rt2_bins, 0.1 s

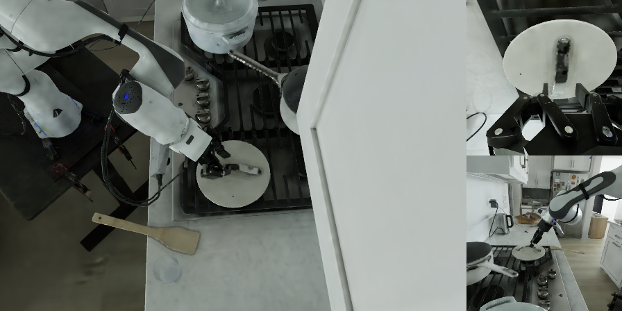R 657 175 112, 39 34 -86, -67 74 -2, 46. Camera 961 -126 983, -31 34 -89, 75 66 -1

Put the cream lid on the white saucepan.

0 129 129 127 128 128 128 123
